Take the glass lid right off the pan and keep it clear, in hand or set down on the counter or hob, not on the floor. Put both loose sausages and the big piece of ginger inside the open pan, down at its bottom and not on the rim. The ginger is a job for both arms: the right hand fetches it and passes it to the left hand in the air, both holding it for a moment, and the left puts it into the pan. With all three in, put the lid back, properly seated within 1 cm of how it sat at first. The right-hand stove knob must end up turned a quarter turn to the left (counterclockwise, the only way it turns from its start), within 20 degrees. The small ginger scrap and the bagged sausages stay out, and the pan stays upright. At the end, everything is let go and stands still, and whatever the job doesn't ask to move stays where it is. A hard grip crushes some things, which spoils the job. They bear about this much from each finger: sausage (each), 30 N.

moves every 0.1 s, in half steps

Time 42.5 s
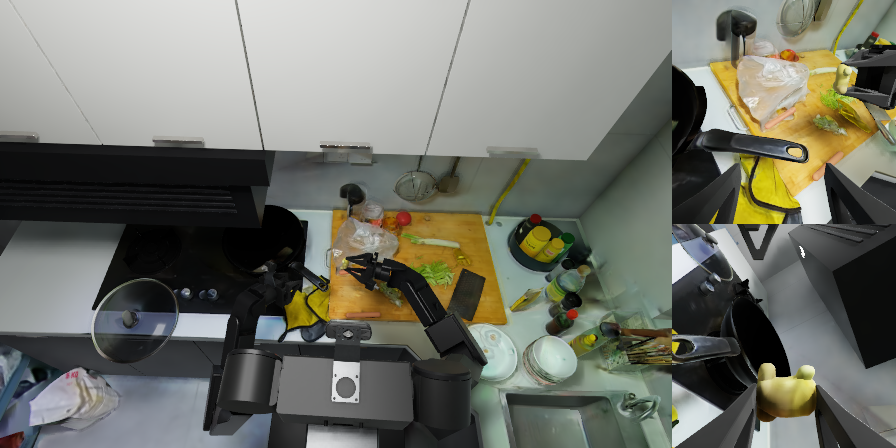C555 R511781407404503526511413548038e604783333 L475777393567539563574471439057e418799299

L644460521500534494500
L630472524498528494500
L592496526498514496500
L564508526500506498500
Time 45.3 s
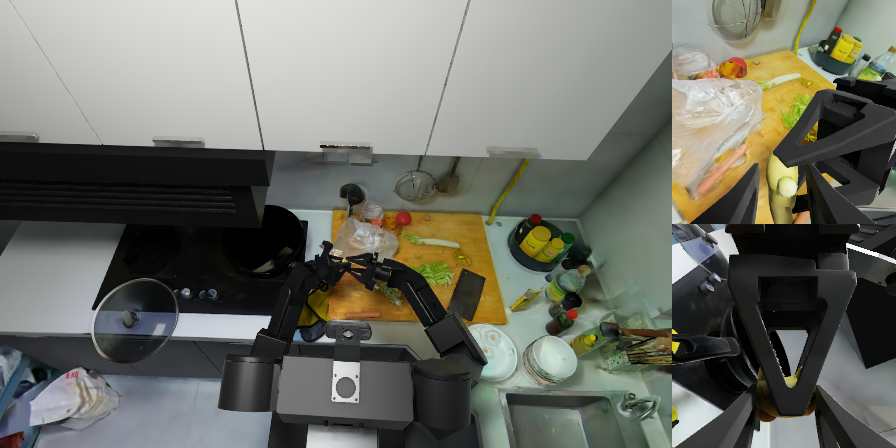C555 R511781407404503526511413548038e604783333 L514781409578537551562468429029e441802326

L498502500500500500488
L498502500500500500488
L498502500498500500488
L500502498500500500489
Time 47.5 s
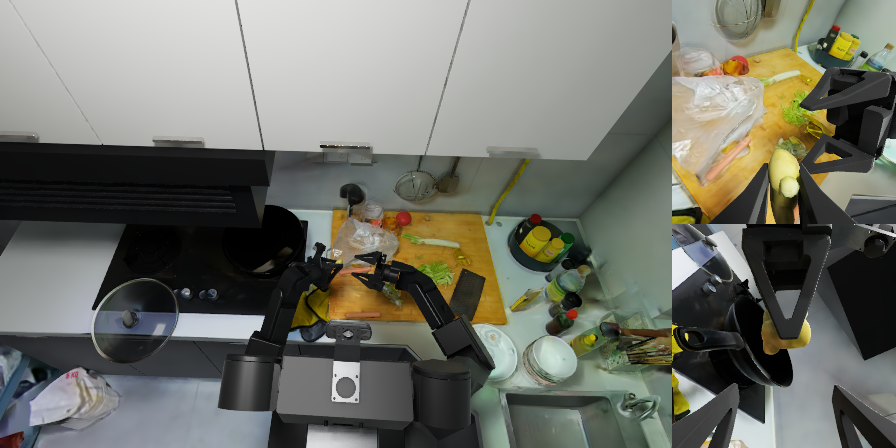C555 R522781405404503528513416552063e610781327 L506778405577539551563470428019e435801323

R638500465484518495500 L406518528499486514500
R636496465478522497500 L397534549499482518500
R636496465474528498500 L384550573496478524500
R638498465468532498500 L379560586494476526500
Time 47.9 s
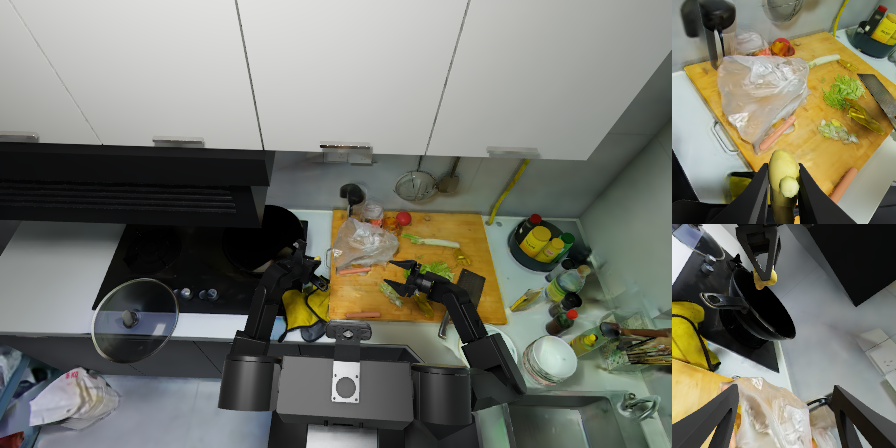C555 R549782400411509544525428565063e625774310 L487786414565549558574477437019e425798323

R636498463464536500500 L380554596494476524500
R636498467460542502500 L380554596491476523500
R620496470464540504500 L380556594489476523500
R604496471468536504500 L378556594489478523500
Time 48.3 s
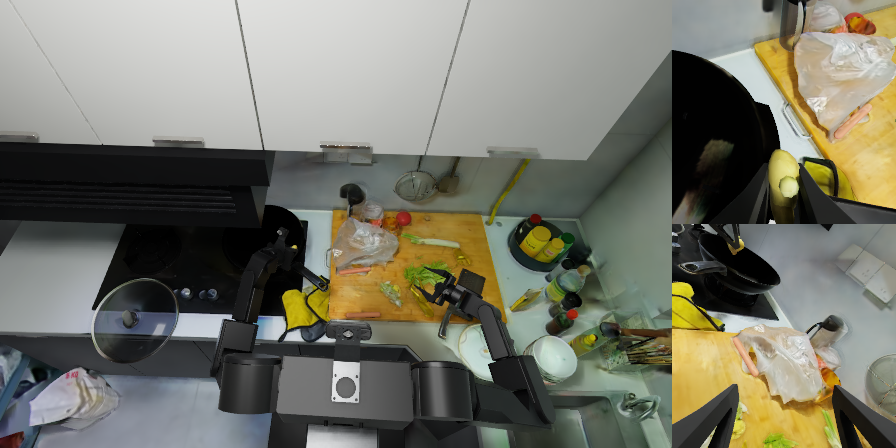C555 R574782396427521565550452572063e633766293 L465797432547561564585488449019e417791331

R573496477476526503500 L378554594487478519500
R553496483484518501500 L375558592485478519500
R523492489494508502500 L381562590483480519500
R507494490 L381566588481478517500
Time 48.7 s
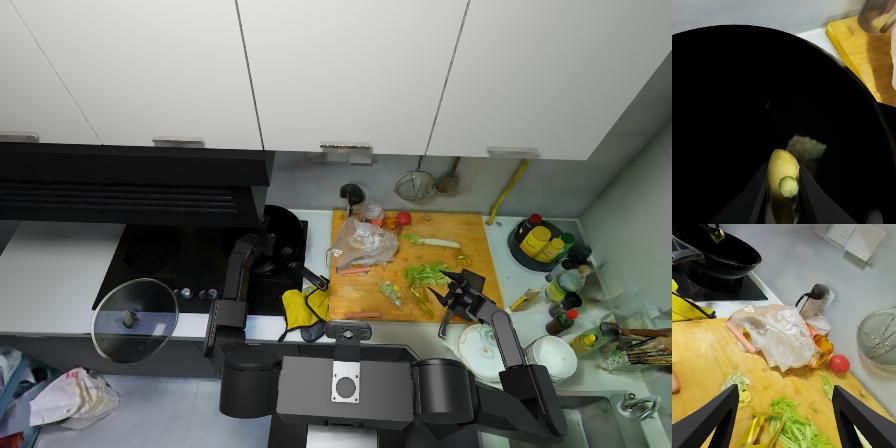C555 R584783394434526571560461570063e635762287 L443807450529571564592496462019e413782343

R500494492 L393570579483480513500
R500494494 L402574568483484511500
R500494494 L427582545484488507500
R500494494 L450582527488492503500
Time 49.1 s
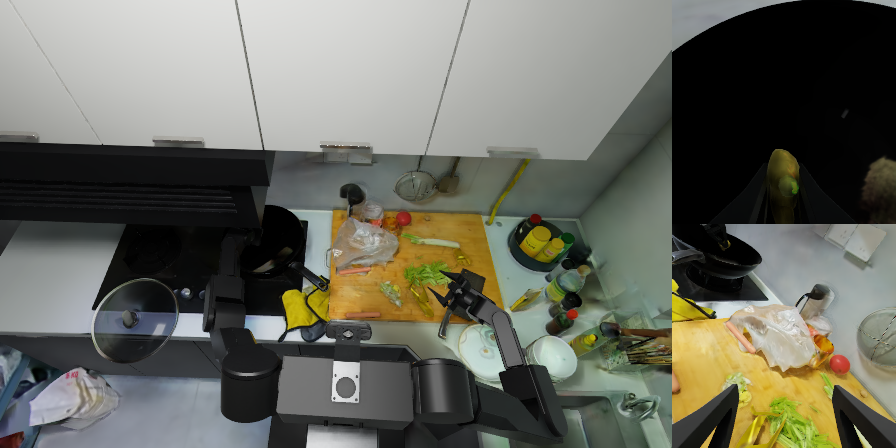C555 R583782393434526571560461570063e635762287 L427819464519576562595500470019e413771357

R500494494 L475576510490496503500
R500496496 L488564505490496501500
L506534502
L508510501
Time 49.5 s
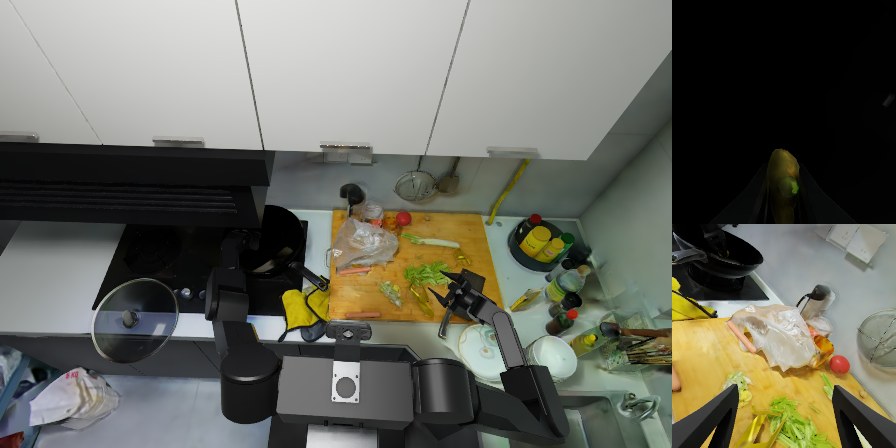C555 R583782393434526571559460570063e636761286 L424829464517579559596500472019e416766363

L504498504
L504496506
L504496504
L504496504
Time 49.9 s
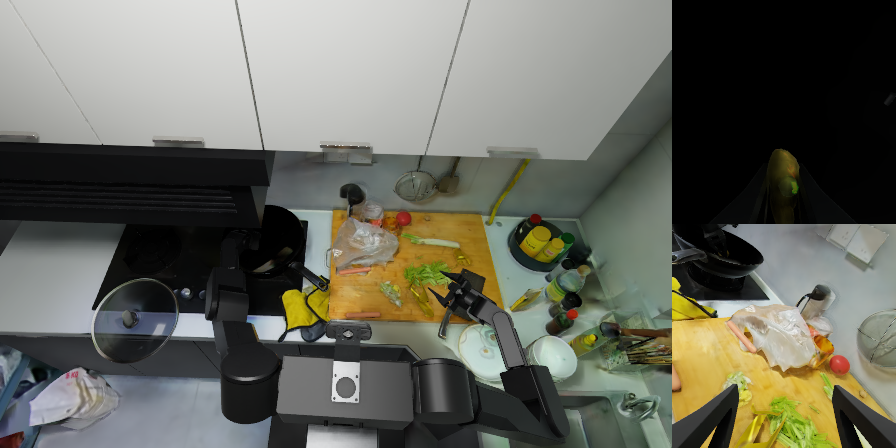C555 R583782393434526570559460570063e636761286 L424829464517579559596500472019e416766363

L506494506
L504496504
L504498504
hold
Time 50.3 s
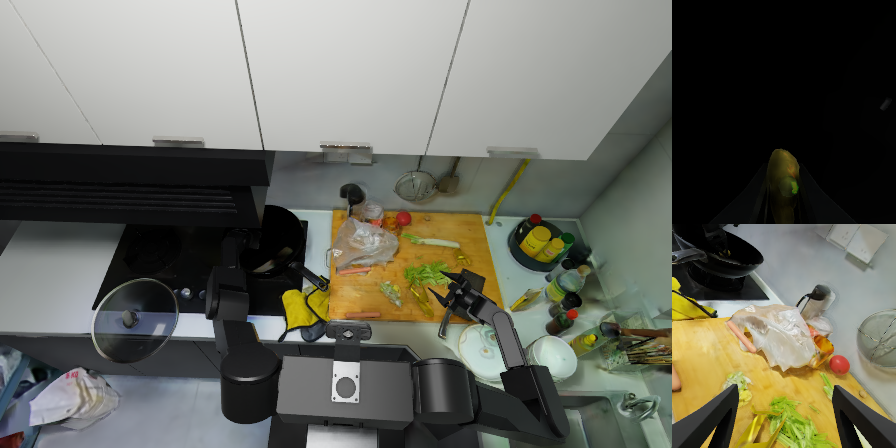C555 R583782393434526570559460570063e636761286 L424828465518579559596500472019e416766363

hold
hold
hold
L500500498500500500516
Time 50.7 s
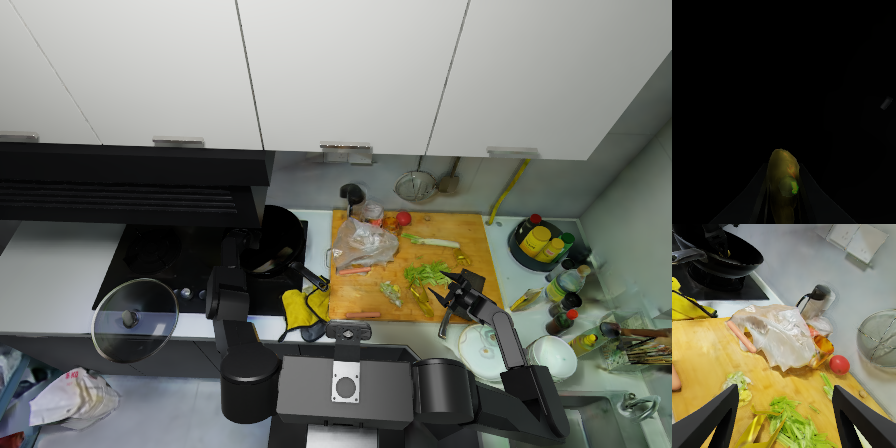C555 R583782393434526570559460570063e636761286 L424829465518579559596500472021e416766363

L500500500500500500516
L500502500500500500511
hold
hold
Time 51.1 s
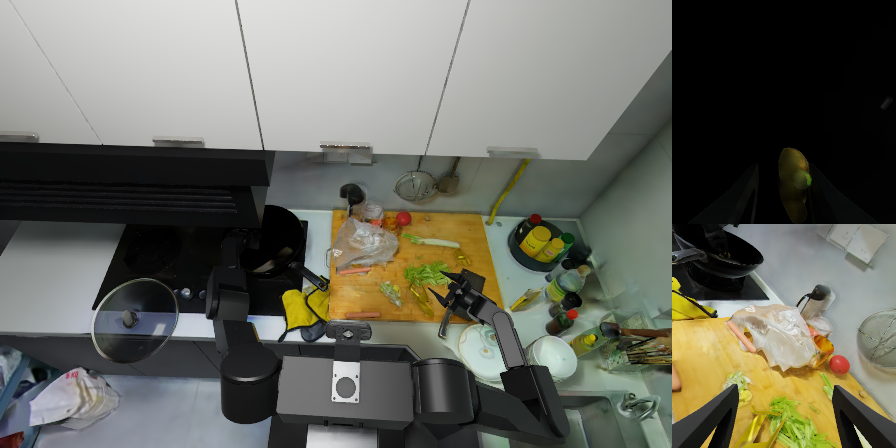C555 R583782393434526570559460570063e636761286 L424829465518579559596500472033e416766363

hold
hold
L502486496
L502472494
L508448496506502498500
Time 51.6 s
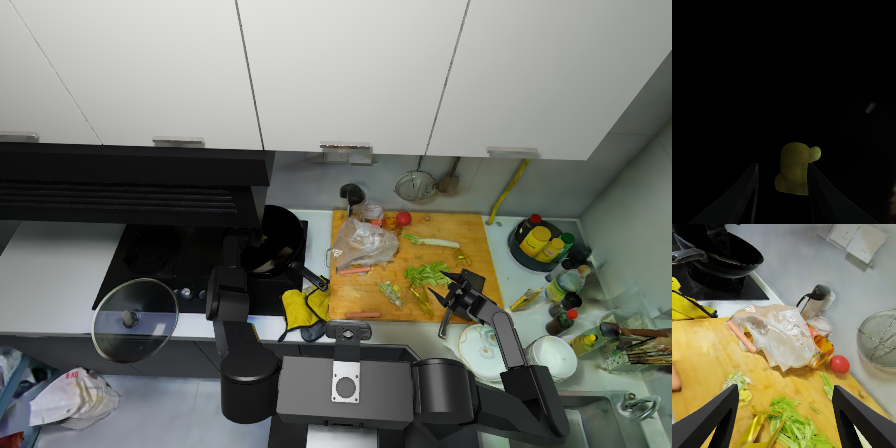C555 R583782393434526570559460570063e636761286 L427825465518580558595500470033e416767362

L499448484
L502436476508500501500
L514422471512502503500
L562418460522514507500
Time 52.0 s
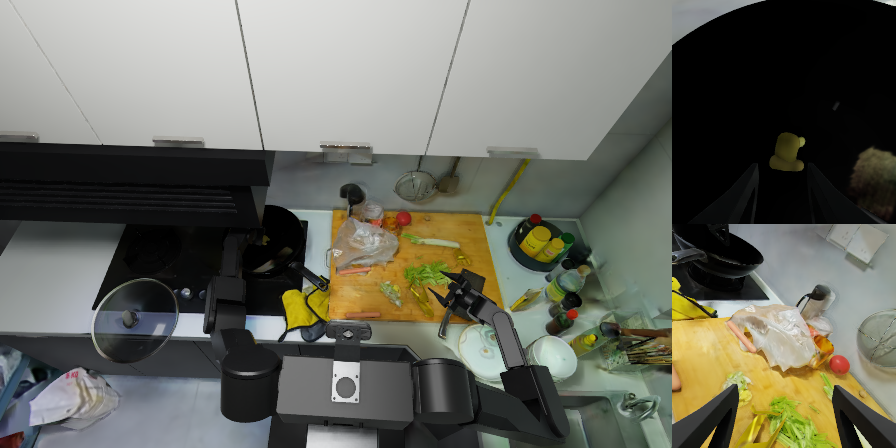C555 R583782393434526570559460570063e636761286 L432813460517578560595503468033e414774354

L593420452529520512500
L619436440525526518507
L638448439523528521507
L659460440519534523500
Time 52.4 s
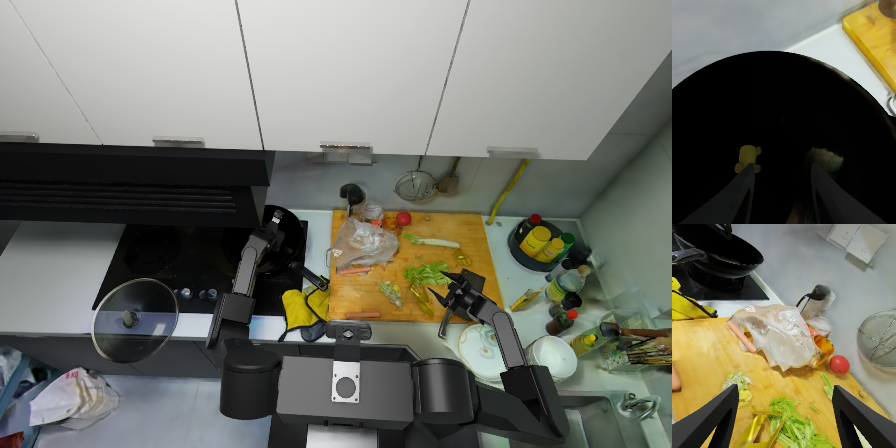C555 R583782393434526570559460570063e636761286 L453801451516571569587523456039e416782347

L660474436512536525500
L648490439504536530500
L649500441500536530500
L651514446496538530500
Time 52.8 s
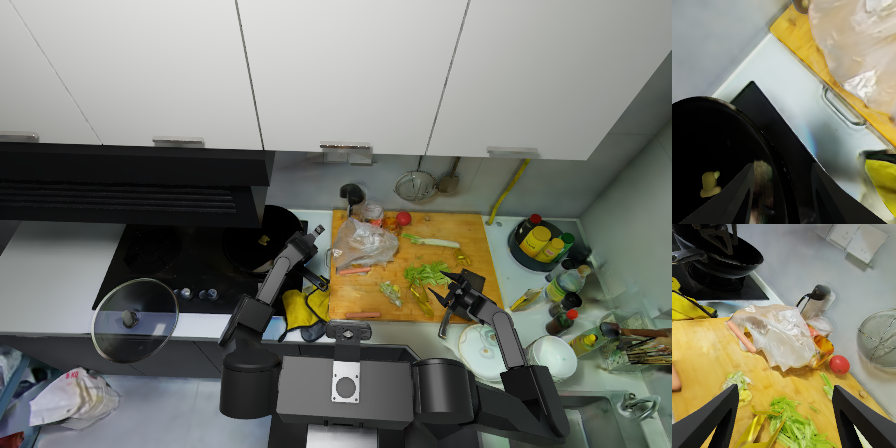C555 R583782393434526570559460570063e636761286 L482802439515574565566541437039e426785349

L651516450494540532500
L642522457490540533500
L638538459484538531500
L622558462480534531500
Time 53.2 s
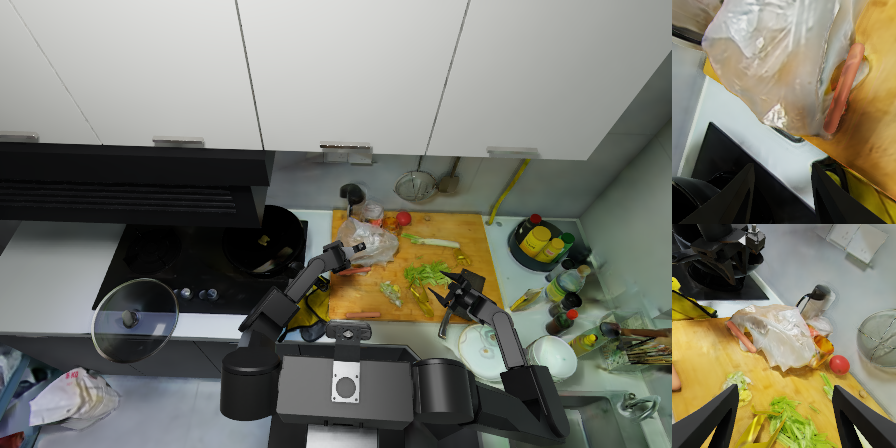C555 R583782393434526570559460570063e636761286 L512808429514583554534547419039e441783358

L614568463478534529500
L577572481481522521500
L544576497487512513500
L511576509493504508500
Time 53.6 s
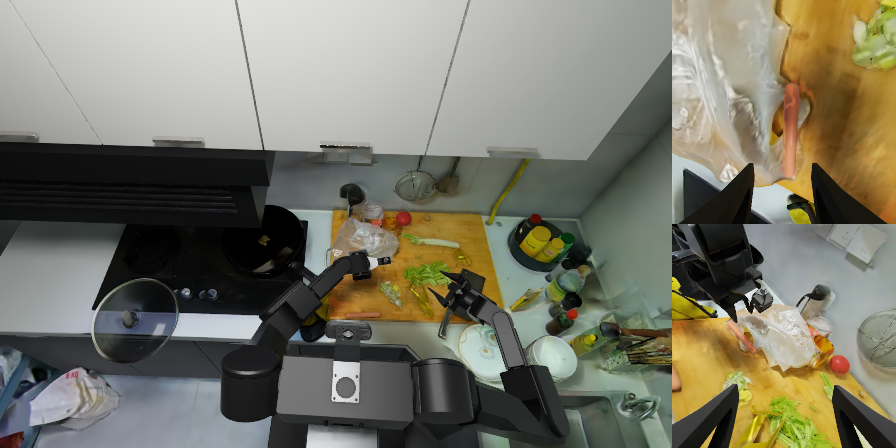C555 R583782393434526570559460570063e636761286 L528820426512589544515542410039e455780364

L493572512494500506500
L492542506
L496512502
L502496504
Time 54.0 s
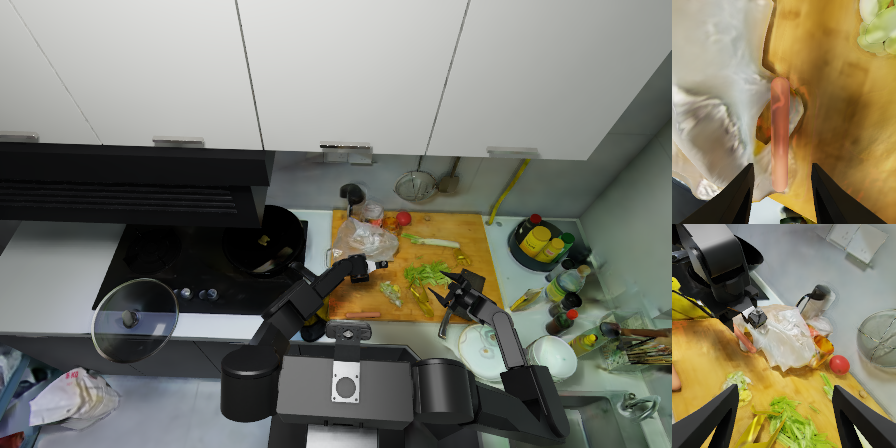C555 R583782393434526570559460570063e636761286 L527828427509591541513540409039e457779365

L502494504
L502496502
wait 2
L505518510500498502494
L505540520500498504494
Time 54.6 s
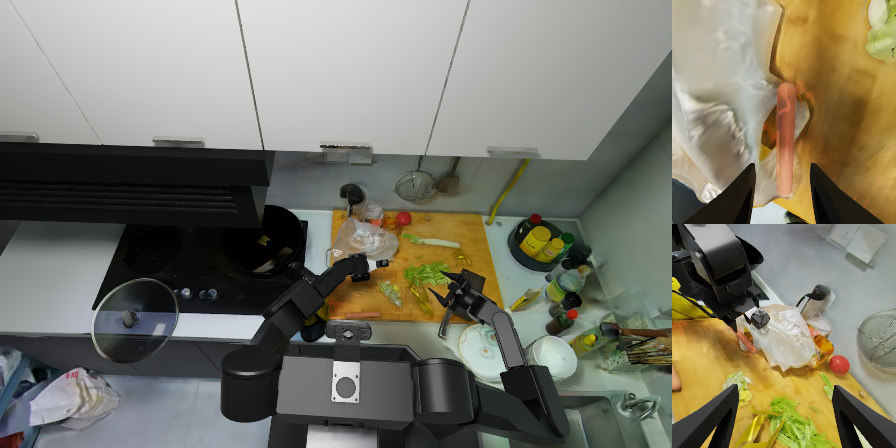C555 R583782393434526570559460570063e636761286 L528829429510590543514541410035e458778365

L503556520498500506490
L495562520497498508494
L489554515495496508500
L489538511496498506500
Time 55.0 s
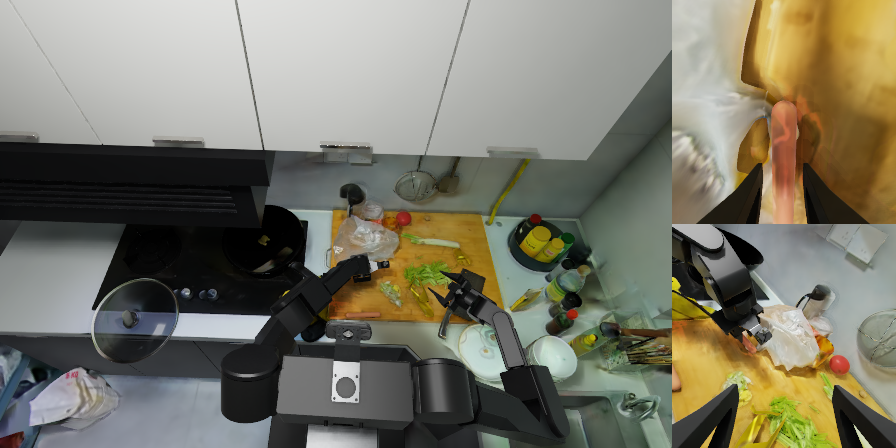C555 R583782393434526570559460570063e636761286 L529839432508590542513541410027e465775368

L493528508
L493526508
L494518504
L494508500
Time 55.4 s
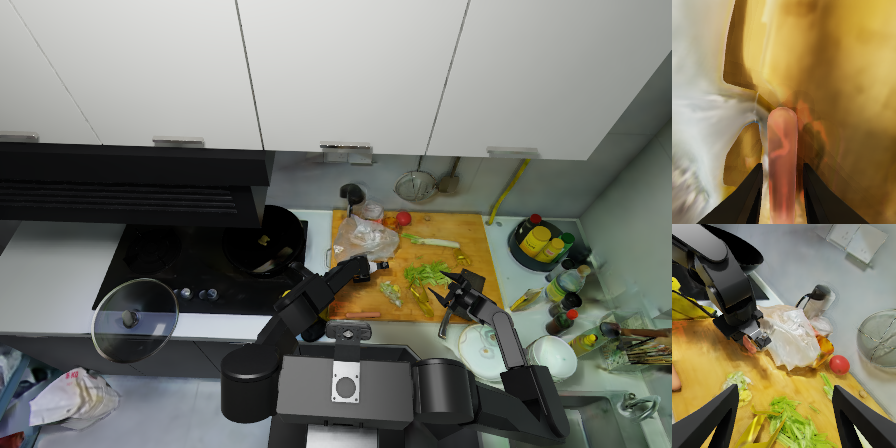C555 R583782393434526570559460570063e636761286 L529842434507591542513541409027e467773369

L496502500
Le498492506
L496502500e498492506
L490502505
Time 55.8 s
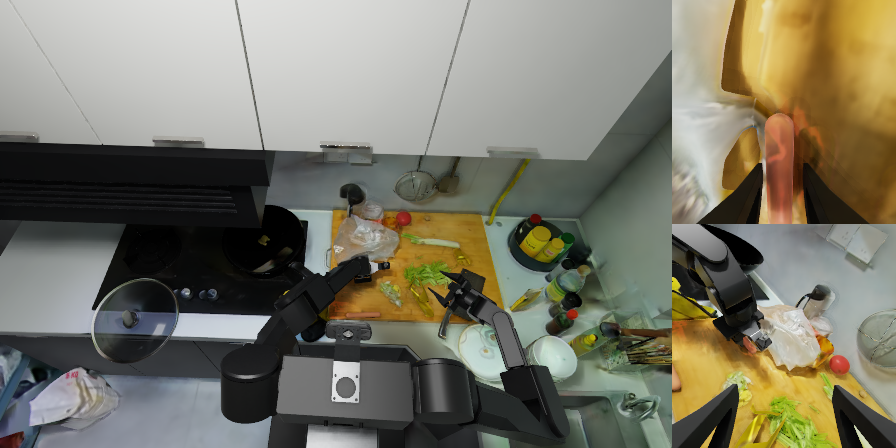C555 R583782393434526570559460570063e636761286 L530842433508591542512541410027e467773369

L492502502
L492504502
L494502500
L492502502
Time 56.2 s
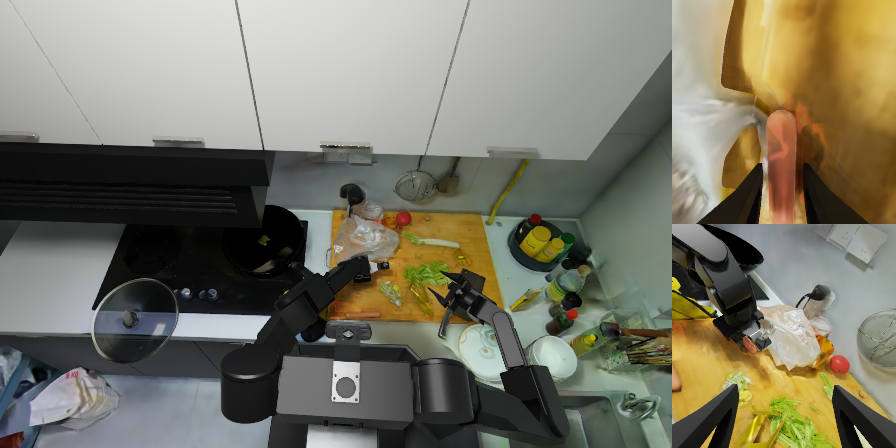C555 R583782393434526570559460570063e636761286 L529842434507591542512541410027e467773369

hold
hold
hold
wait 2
L500504498
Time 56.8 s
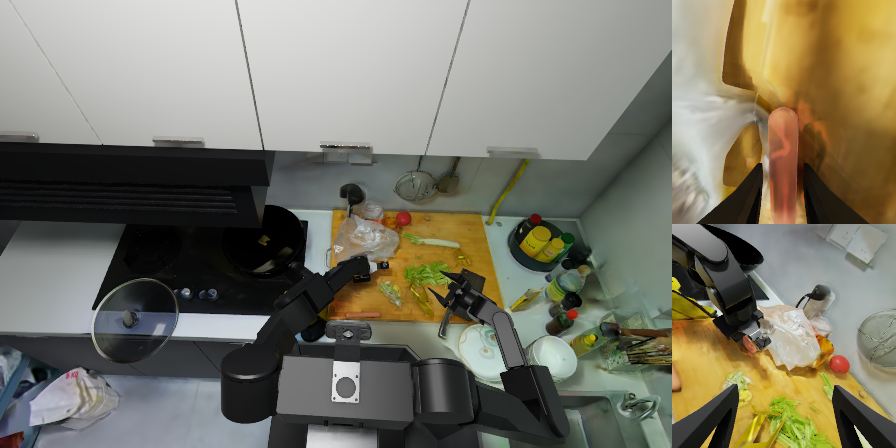C555 R583782393434526570559460570063e636761286 L529842434507590542512541410027e467772370

L500506498
L500504498500500500495
L502504498500500500495
L502504498500500500492
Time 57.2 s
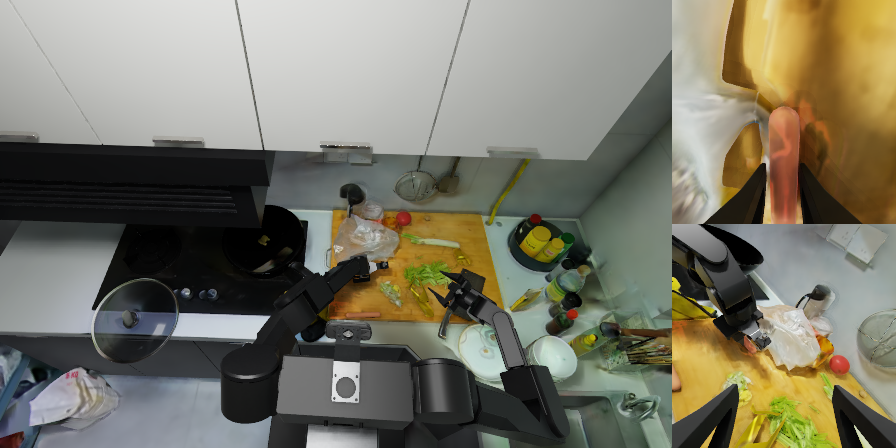C555 R583782393434526570559460570063e636761286 L529843434506590542513541410021e467772370

L502504496498500500492
L504502496500500500492
L504500498500500500493
L506500496
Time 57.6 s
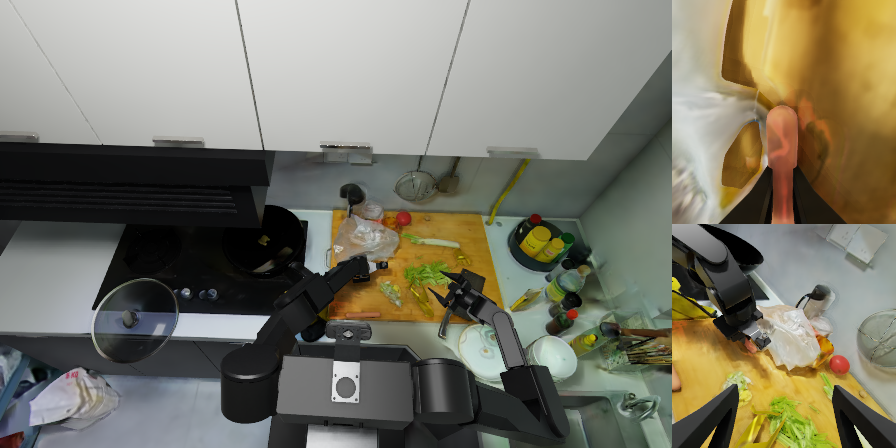C555 R583782393434526570559460570063e636761286 L528843434506590542513541410012e467772370

L504500496
hold
hold
L504500498
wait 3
L500488494
L499476488
L501462480
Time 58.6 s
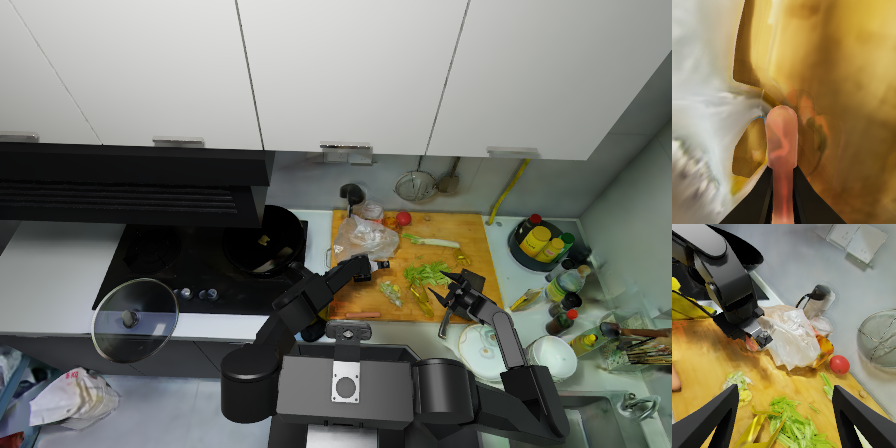C555 R583782393434526570559460570063e636761286 L529839433505590543512542410012e465773369

L494462474
L490446473
L490430471502500494500
L475410484509500489500
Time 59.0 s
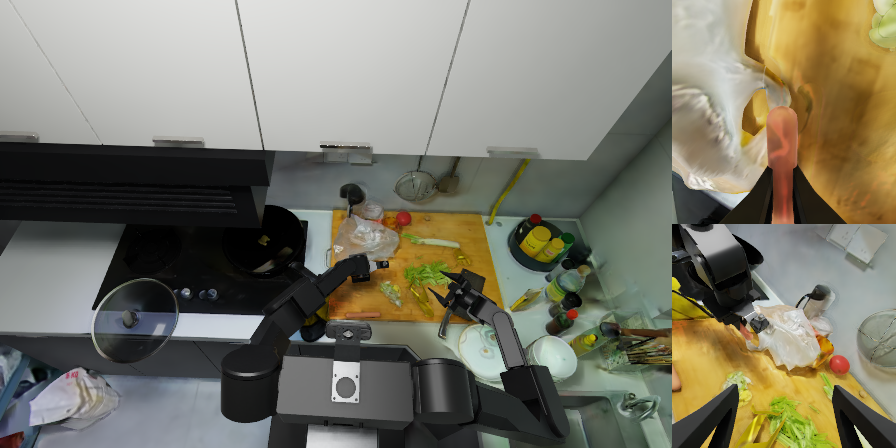C555 R583782393434526570559460570063e636761286 L526827427505590543513542410012e456777366

L457404491511500489500
L427402513517496487500
L412400528521494483500
L394410537519490481500e395486487
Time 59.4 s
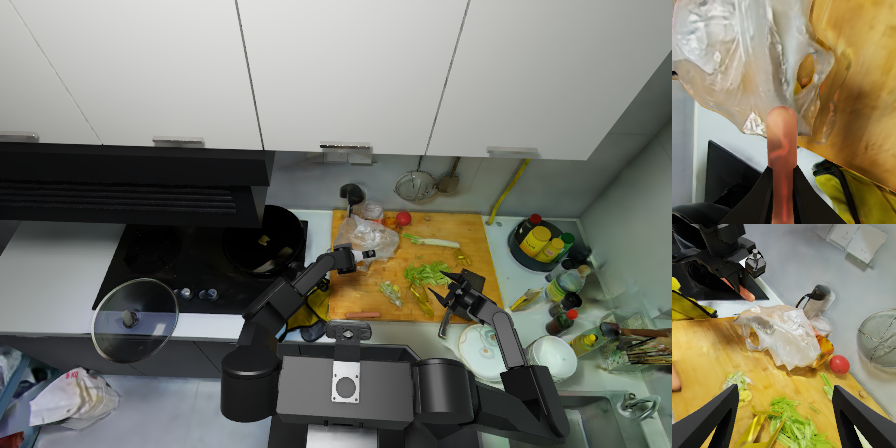C555 R583782393434526570559460570063e636761286 L512808430512585552520549415012e440777364

L386420541519486479500e397484482
L376436544517480477500
L374446544514478471500
L370482538508472467500
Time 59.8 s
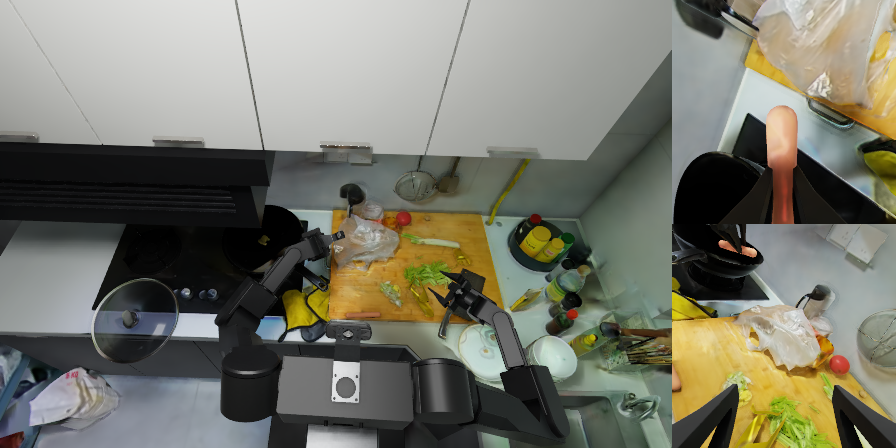C555 R583782393434526570559460570063e636761286 L488795440520574564541553425012e422775359

L364506537502466464500
L364538533488462463500
L360560535480458461500
L362574537466456468500
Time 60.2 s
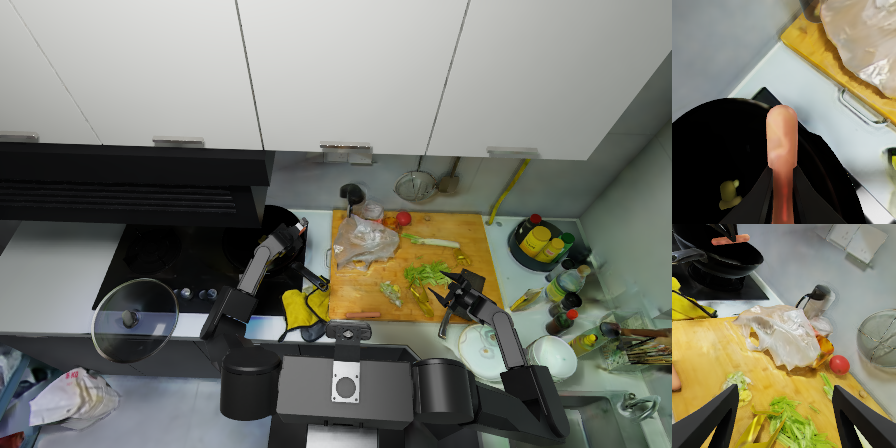C555 R583782393434526570559460570063e636761286 L465800447526573563571530436012e413776351

L364586535450456473500
L382582541451458483500
L397566549455462491500
L442560540470476494500
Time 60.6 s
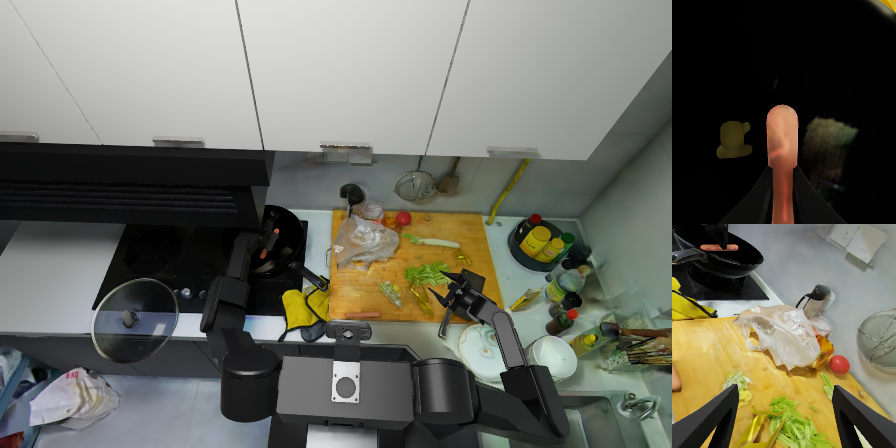C555 R583782393434526570559460570063e636761286 L442816454520588544588504452012e413772356

L476570528482488497500
L493568510490496499500
L494558504492498500500
L496528504
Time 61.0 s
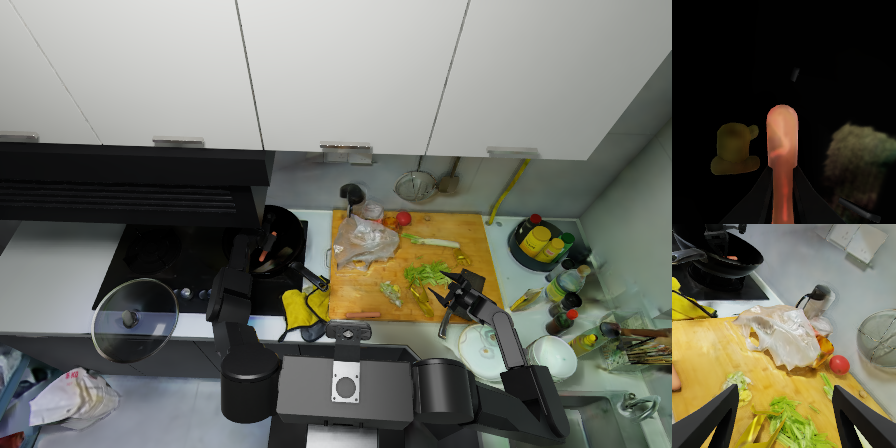C555 R583782393434526570559460570063e636761286 L439827456520590540589500455012e417768362

L500504506
L506496506
L506496506
L506496506
L506496506
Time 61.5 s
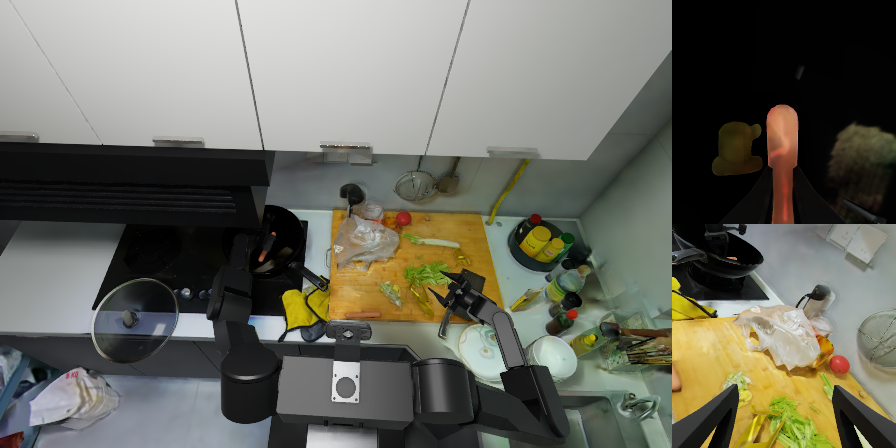C555 R583782393434526570559460570063e636761286 L439828457520590539590500456012e417767363

L506496504
L504498502
hold
hold
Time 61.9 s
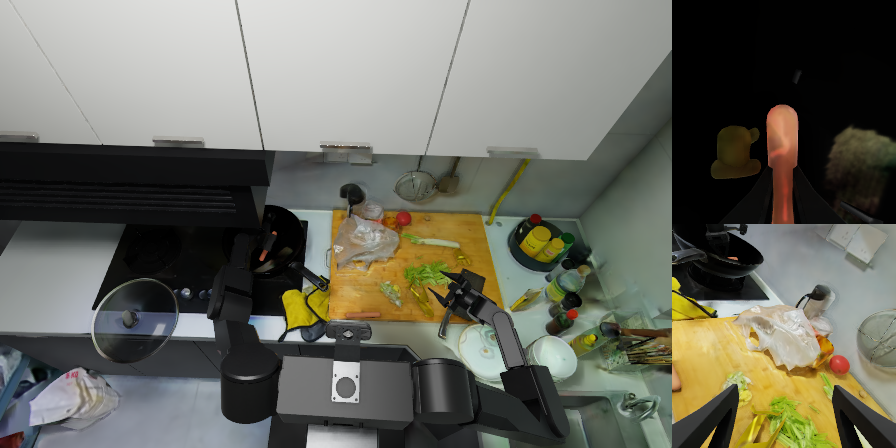C555 R583782393434526570559460570063e636761286 L440827457520590539589500455012e418767363

L502500500500500500523
L500500500500498500523
L500500500500500500513
hold
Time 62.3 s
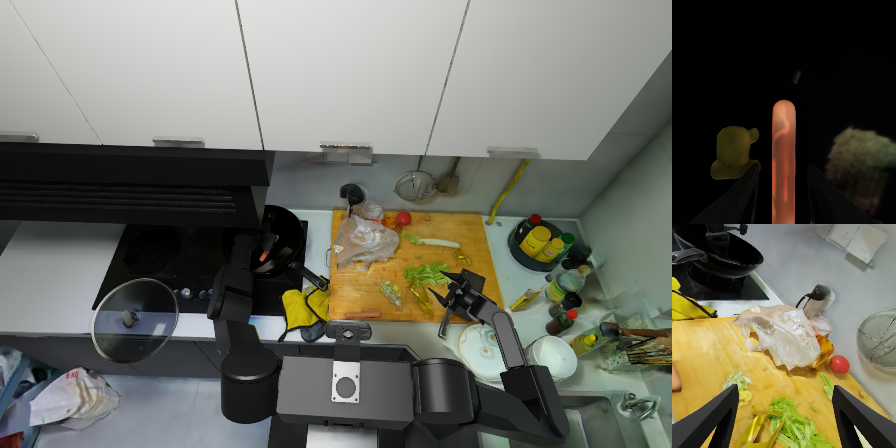C555 R583782393434526570559460570063e636761286 L440827457520590539589500455033e418767363

hold
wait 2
L502486498
L502472494
L505456492
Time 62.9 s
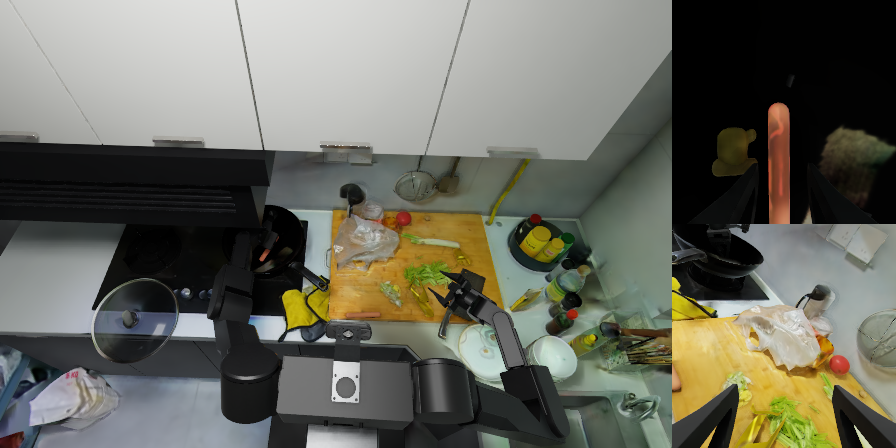C555 R583782393434526570559460570063e636761286 L442823457519590539589501454033e417768362

L503450488
L500450472508498494500
L506442462513498491500
L532440438529504482500
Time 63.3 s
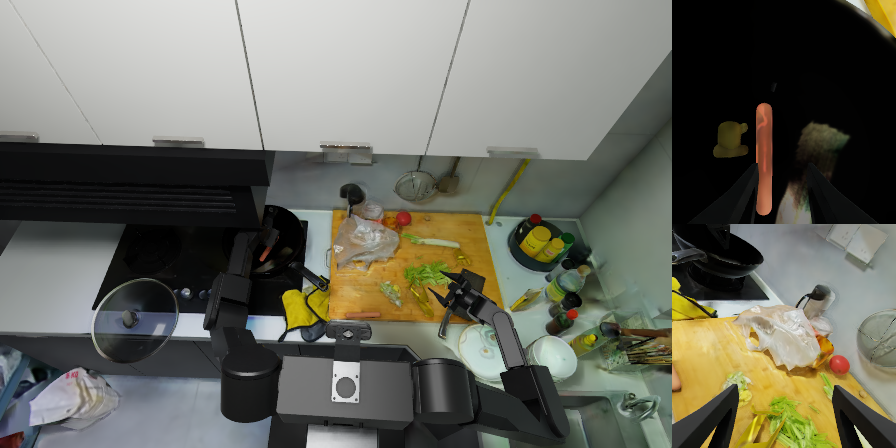C555 R583782393434526570559460570063e636761286 L445811452524586545589499455033e414773355

L557438422542508471500
L578450399540514469507
L588456394536518470507
L600454404527526478500
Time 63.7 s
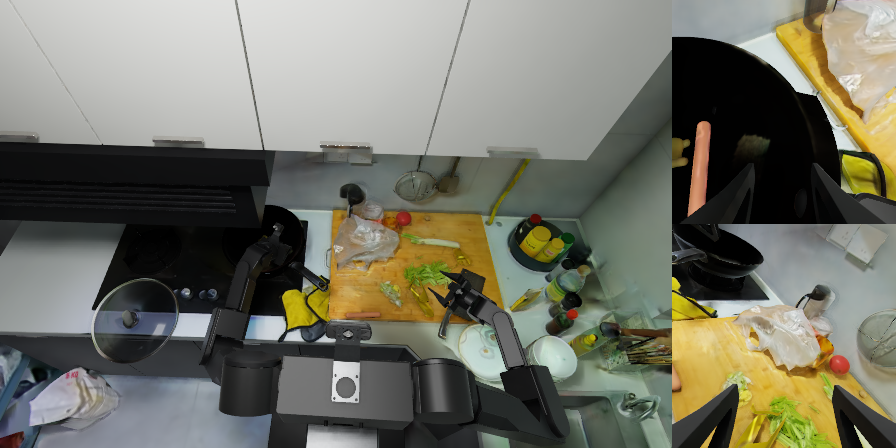C555 R583782393434526570559460570063e636761286 L461802435545565561583495445039e412786336

L608460407515530485500
L623468414505536492500
L629480410498540500500
L629498412493542508500
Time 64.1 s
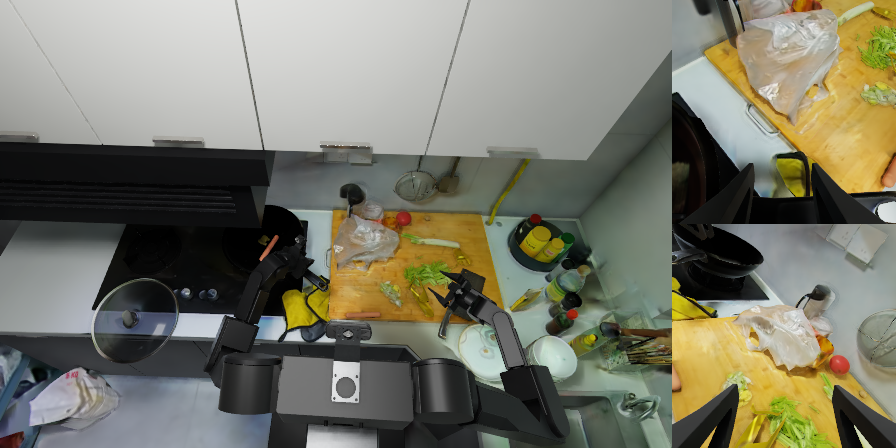C555 R583782393434526570559460570063e636761286 L484796419560563550567494426039e416790333

L629506414489546515500
L627518418488548525500
L626514428492548531500
L618528429490548539500
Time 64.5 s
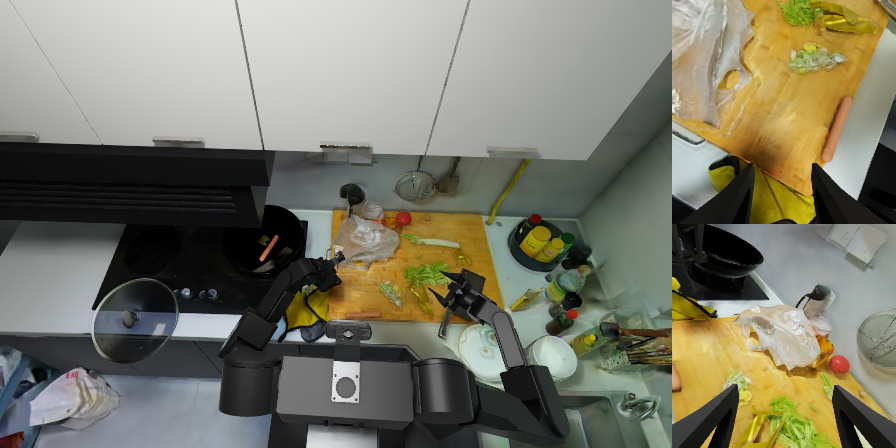C555 R583782393434526570559460570063e636761286 L509801402557579522540497408039e426789343

L610546427487548547500
L590564436489542553500e568458588
L579570445491538553500e568446590
L544580461495530544500
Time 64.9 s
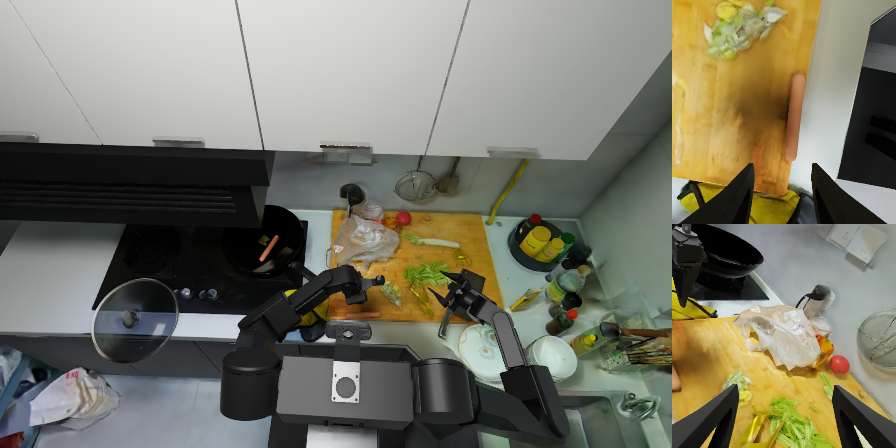C555 R583782393434526570559460570063e636761286 L527812390528596505511502401039e440783359

L532586474496518528500
L509580485495508516500e517484519
L499572488494502506500e497480518
L484540503498500506500
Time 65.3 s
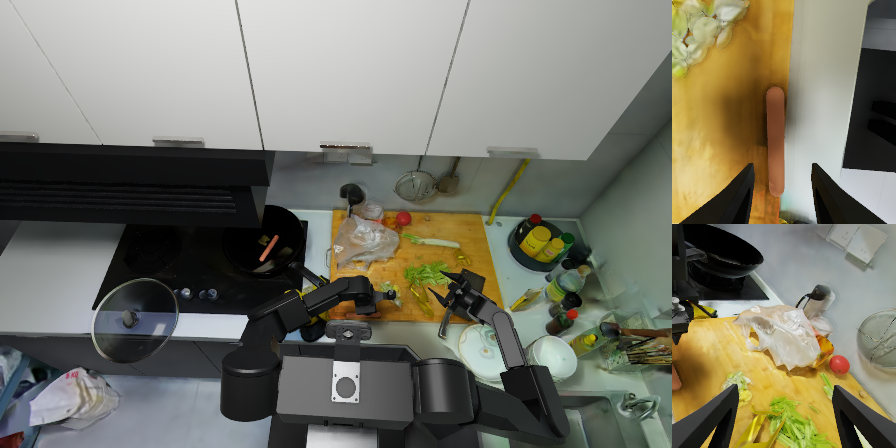C555 R583782393434526570559460570063e636761286 L533825385522598501503500400039e447780363

L476520507498496506500
L483508509
L486504507
L486504507
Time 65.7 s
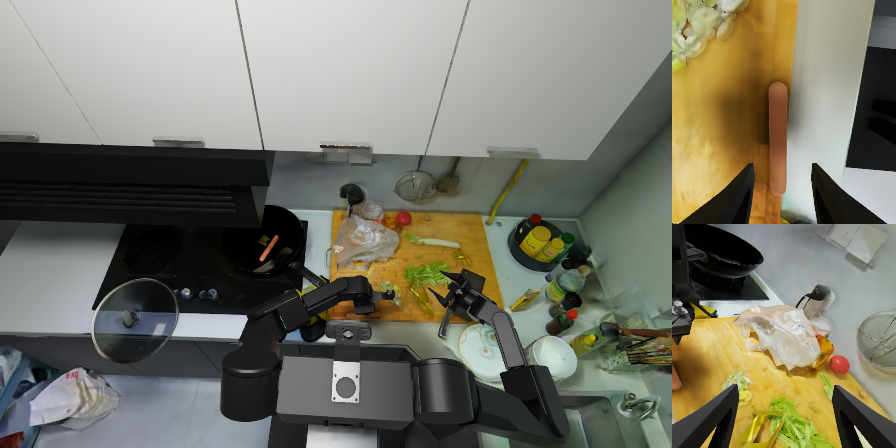C555 R583782393434526570559460570063e636761286 L532826386521598501504500400039e446780363

L486504507
L488504505
L494502502
hold
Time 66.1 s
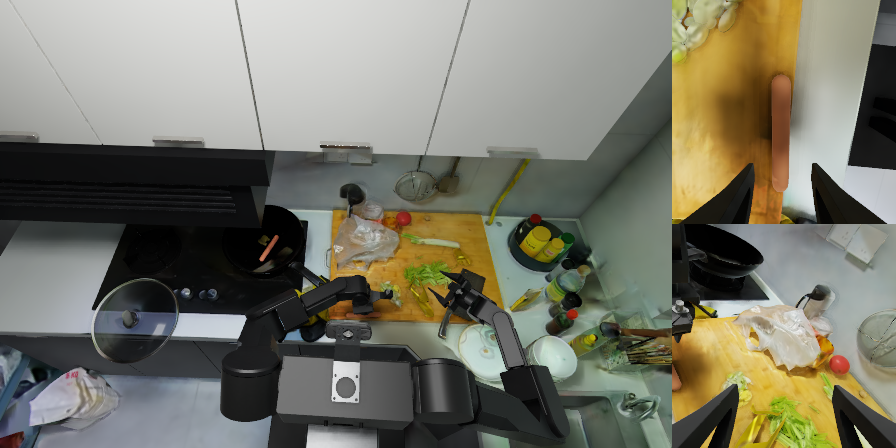C555 R583782393434526570559460570063e636761286 L530827386520598501505500400039e446780363

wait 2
L498530502499502510500
L496558502499502520500
L500570500499502520500
L515562489497504510500e537488516
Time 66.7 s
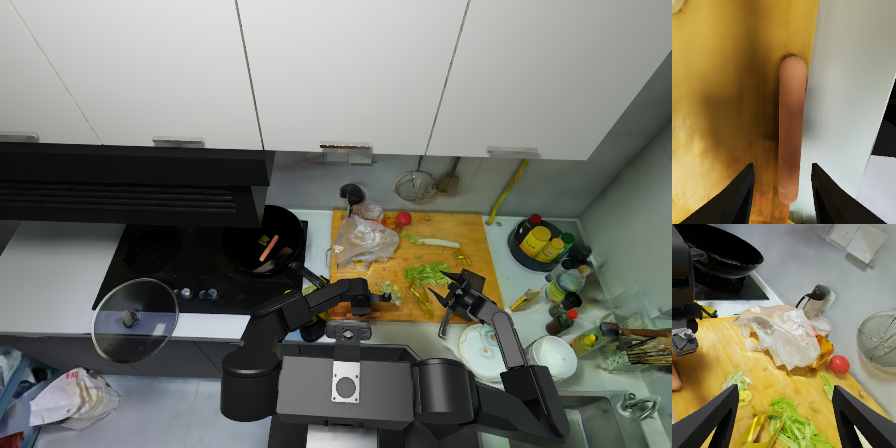C555 R583782393434526570559460570063e636761286 L528837388510600501505500400039e449779364

L513550491498502506500e527486516
L504536498500502506500
L510518495
L513504491
